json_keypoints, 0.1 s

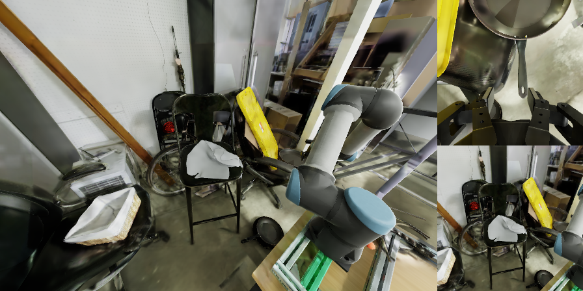R 326 -619 668, 11 -12 -99, -75 -66 0, 46. Camera 82 478 1396, 65 -50 -57, -60 -80 2
{"arm": {"points": [312.9, -604.6, 786.7, 350.7, -597.6, 668.2, 300.8, -641.4, 668.3]}}

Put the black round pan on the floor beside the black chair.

{"arm": {"points": [317.4, -650.2, 733.6, 355.7, -642.3, 615.4, 307.2, -687.8, 615.3]}}
